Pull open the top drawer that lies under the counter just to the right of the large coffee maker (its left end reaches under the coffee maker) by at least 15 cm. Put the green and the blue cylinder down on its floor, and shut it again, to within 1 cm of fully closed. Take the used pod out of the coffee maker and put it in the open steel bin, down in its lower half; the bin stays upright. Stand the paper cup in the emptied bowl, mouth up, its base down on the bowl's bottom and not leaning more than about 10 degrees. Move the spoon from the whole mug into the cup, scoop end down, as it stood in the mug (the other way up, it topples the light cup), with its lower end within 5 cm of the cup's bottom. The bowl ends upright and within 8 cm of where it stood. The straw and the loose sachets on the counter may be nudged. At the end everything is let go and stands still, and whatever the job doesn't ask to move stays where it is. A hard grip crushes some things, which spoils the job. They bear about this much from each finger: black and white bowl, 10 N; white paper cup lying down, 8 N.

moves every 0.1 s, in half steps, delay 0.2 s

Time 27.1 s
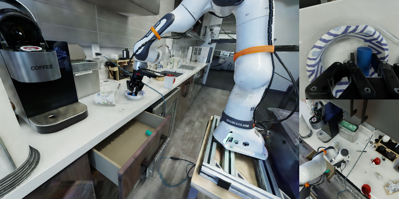C524 R479580438483597482428475435029e574450400

R486508506501502503472
R488508505499500502472
R489508504
R493508501
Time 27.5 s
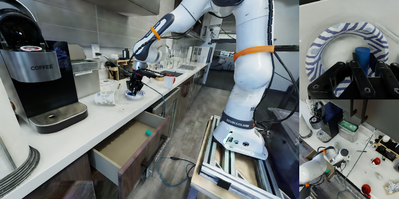C524 R477580439481597483428475435028e574451400

R496508500
R498508499
R499508497
R501508498
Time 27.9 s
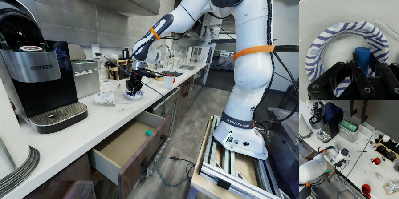C524 R476580439481597483428475435028e573451401

R508478502
R513448506
R521416508
R532386507
R545386484502500496490
R554400457503500493490
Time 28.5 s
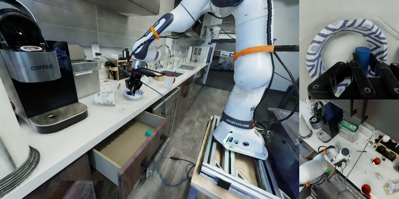C524 R476576441480597483428474435028e575450399

R565436412507500490490
R576468375510498485490
R586490346513498482490
R589498334515498483490
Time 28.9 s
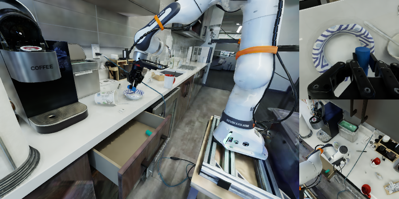C524 R478567436482597484428476435028e580446394

R591500335519500485490
R594500339520500485490
R594510352520502485490
R591518362521502488490
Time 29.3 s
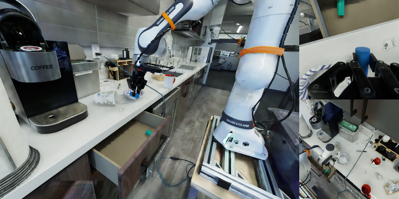C524 R487570408493599489428487432028e586441383

R581544393519502489490
R570568421515502492490
R553604459512502495490
R538634485508504497490
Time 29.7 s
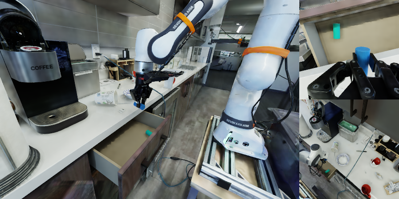C524 R495576387499600497428497430028e587440377

R525652499
R517662502
R511650505
R506636505
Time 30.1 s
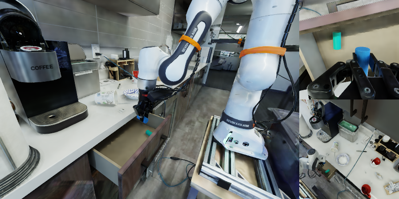C524 R499593385499600501428500430028e579443382

R499610506
R497588507
R494568508
R495552511
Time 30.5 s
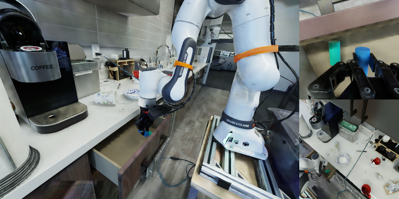C524 R501614384500600499428499431028e563454391

R494528513
R496510513
R496496513504500500514
R497488514504500500513
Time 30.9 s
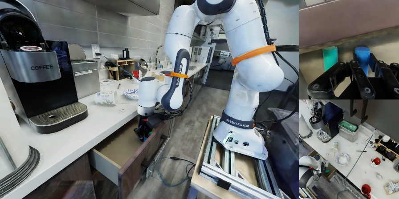C524 R501624383501600498428499431028e555461393

R500486513504502500513
R502486514504502500506
R503486512
R505486509
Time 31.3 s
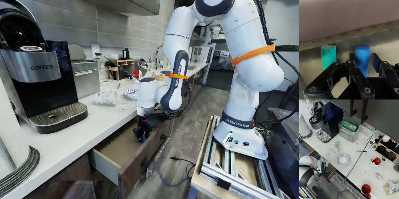C524 R500624384500600498427499431041e554461393

R504486506
R505488503
R508492502
R511496501
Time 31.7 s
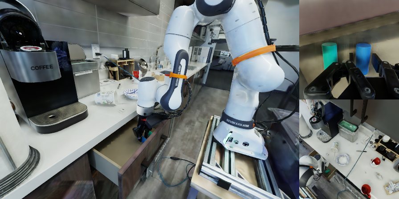C524 R499623385499600500427499431041e554461392

R511498501
R506500501
hold
hold
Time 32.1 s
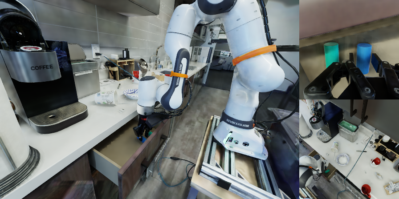C524 R500622385500600500427500432041e555460392

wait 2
R500470500
R501440498
R502390496
R506352496
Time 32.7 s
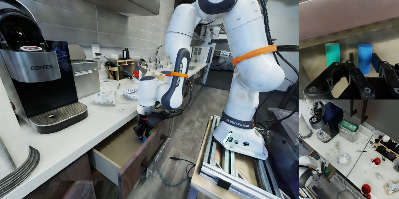C524 R500621385501600501427501431041e558457391

R512330499
R518322500
R529352481501492503500
R534382463501488503500
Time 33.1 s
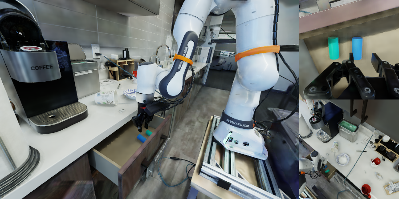C524 R499600384501600500426500433041e572448386

R544430423503482504500
R549464395502478505500
R553488363502472505500
R553500346501470507500
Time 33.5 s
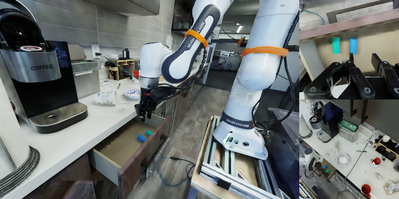C524 R503585376500600502431501428041e588440374

R545506348502470510500
R537510360503474512500
R523534393503482512500
R510556425502488514500
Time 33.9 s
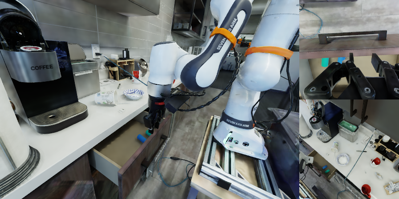C524 R511586356499600504442503419041e593439367

R496588458500494513500
R489618472495498511500
R477616478489500508500e321564602
R467612482486502506500e330570589
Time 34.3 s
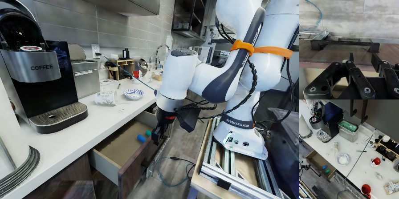C524 R515592347490599513448506415041e588440368

R454590484487502505500e358564569
R446566487488502501500
R442540487490502502500
R442522487492500503500
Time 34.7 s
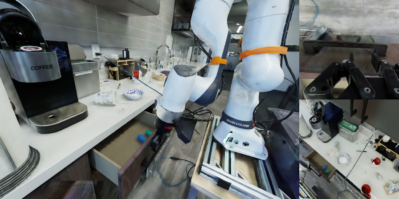C524 R512603350486598513448504415041e574445377

R444514491496498505500
R444510497497498507500
R419508516501500512500
R397506532503500517500
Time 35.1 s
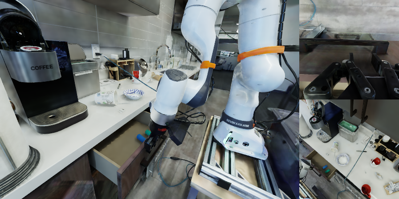C524 R507605351485598512448503415041e568448380

R373506547507500521500
R354506558510500525500
R347506563512500526500
R347506563511500528500
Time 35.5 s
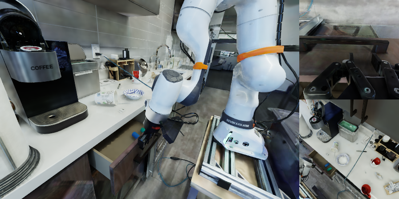C524 R498605357478596515448502415041e565450381

R370508548509500522500
R393512533506500516500
R418514518501500507500
R437516507
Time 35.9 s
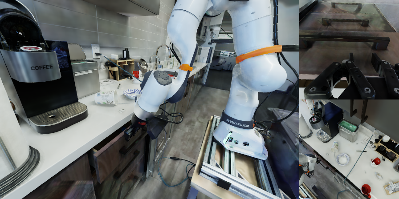C524 R481604367467591523447502415041e560453383

R447518503
R451518505
R460518500
R467518495496496498500
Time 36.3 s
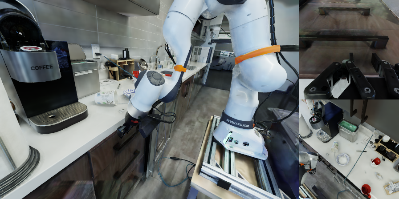C524 R474604371464590524446501416041e558456384

R475518492495496497500
R478518490495496497500
R478516490495496497500
R478516490495496497500
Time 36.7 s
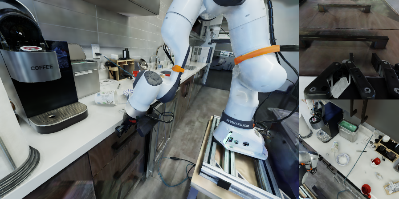C524 R472604372463590525446501416041e557457384

R480516490
R481510493
R484504497
R486498502
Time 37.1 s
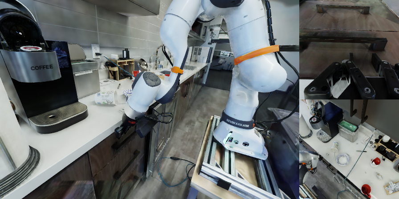C524 R471606371464591523448501415041e555458385

R487494505
R488492505
R488492505
R488492505
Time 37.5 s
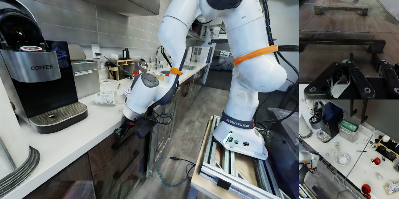C524 R470607370465591522448500415041e555458385

R488492505
R488492505
R488492505
R488492505
R488492505
R513488491
R539484475
R566472456
R591462440
R598436441
R594414448
R575380461504504500500
R563356466507504499500
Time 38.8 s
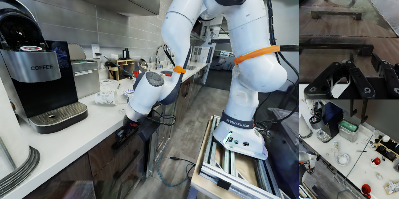C524 R474602361464591519449498414041e560454382

R547336472509502500521
R539330479511500501521
R524334492516500503517
R510344503518502504509
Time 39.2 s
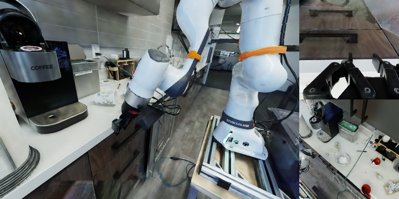C524 R472579354462591518448496415053e574445375

R491356509522502506500
R473366509522504506500
R457372506521504508500
R447376503519504507500
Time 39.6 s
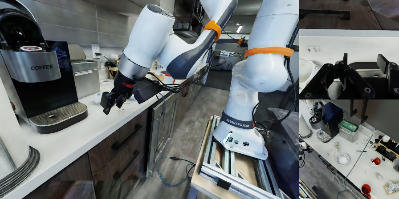C524 R466556353457587523449497414062e587440370

R442380501517504506500
R440380500518504504500
R436382498518504504500
R430386493518502504500
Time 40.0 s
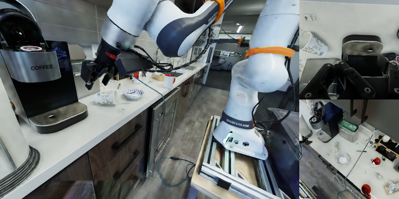C524 R453534354450581530449500414062e590439369

R425390490515502505500
R418390489517502506500
R415398492517502506500
R413406491517502506500
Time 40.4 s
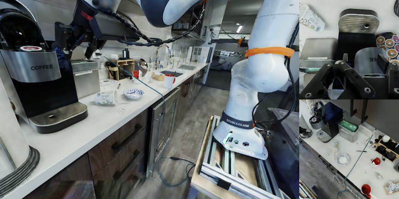C524 R438509353445575536448502414062e585441369

R410444489515502505500
R406478488513502502500
R409520485510502498500
R412546484508502497500
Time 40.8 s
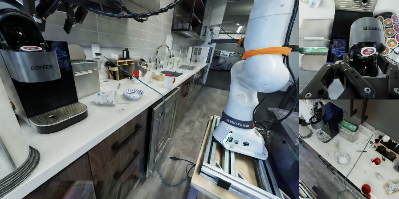C524 R427495354441571539448504415062e577444370

R439546484506502496500
R468534484505502498500
R491516487505504498500
R506504487507504499500
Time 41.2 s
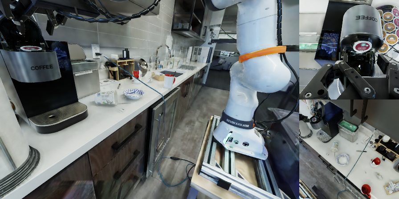C524 R414499353441570540448505415062e565450371

R515500487507504499500
R517502488507502499500
R516506490507502499500
R512506495
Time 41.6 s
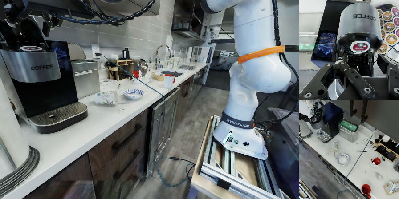C524 R412499352442570541448507415062e562452371

R509504500
R507506503
R505504504
R505502504
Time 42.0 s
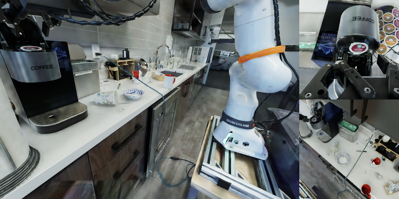C524 R413500351442570543447508415062e562452370

R503500504
R504498502
R504498502
R504496502
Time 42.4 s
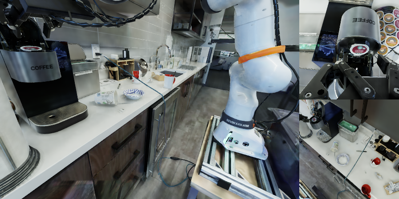C524 R413500352443570543447509416062e562452370

R502496501
hold
hold
hold
hold
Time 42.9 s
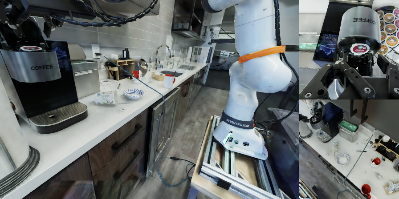C524 R414500352443569543447509416062e562451370

hold
hold
hold
hold
hold
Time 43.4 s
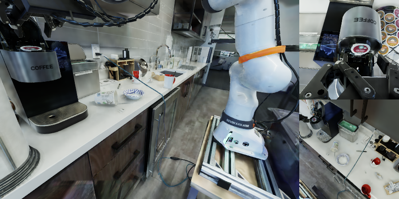C524 R414500352443569543447509416062e562451370

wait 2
R490516506
R479530512
R468542520
R458548522
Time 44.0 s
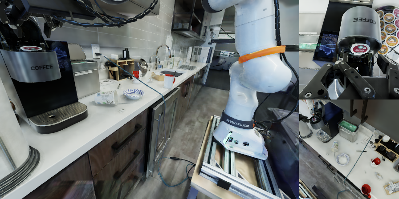C524 R414501352442570543447509416062e562452371

R456550523
R453546519
R461530512
R470514503
